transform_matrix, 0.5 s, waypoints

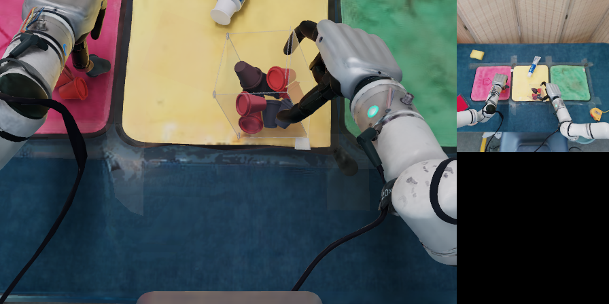R 431 -70 108, 9 74 -67, 99 -12 0, 82, tips -13 81 140, -19 148 150, -26 80 94, -40 82 78, -56 82 70. L 511 176 61, -4 -24 -97, 99 -14 0, 38, tips 13 94 125, 31 125 146, 28 79 83, 42 83 73, 66 79 80. Camera -7 1 851, 43 0 -90, 0 -100 0
right matrix: 0.079 0.993 0.092 0.431 0.667 -0.121 0.735 -0.070 0.741 0.003 -0.672 0.108; gripper: 0.082; thumb: -0.013 0.081 0.140; index: -0.019 0.148 0.150; middle: -0.026 0.080 0.094; ring: -0.040 0.082 0.078; little: -0.056 0.082 0.070
left matrix: 0.137 0.990 -0.037 0.511 0.961 -0.142 -0.237 0.176 -0.240 -0.003 -0.971 0.061; gripper: 0.038; thumb: 0.013 0.094 0.125; index: 0.031 0.125 0.146; middle: 0.028 0.079 0.083; ring: 0.042 0.083 0.073; little: 0.066 0.079 0.080

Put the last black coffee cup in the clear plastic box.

right matrix: 0.079 0.993 0.092 0.431 0.665 -0.122 0.737 -0.070 0.743 0.003 -0.670 0.108; gripper: 0.070; thumb: -0.013 0.080 0.141; index: -0.019 0.147 0.150
left matrix: 0.138 0.990 -0.037 0.510 0.961 -0.143 -0.237 0.176 -0.240 -0.002 -0.971 0.031; gripper: 0.044; thumb: 0.012 0.094 0.125; index: 0.031 0.124 0.146
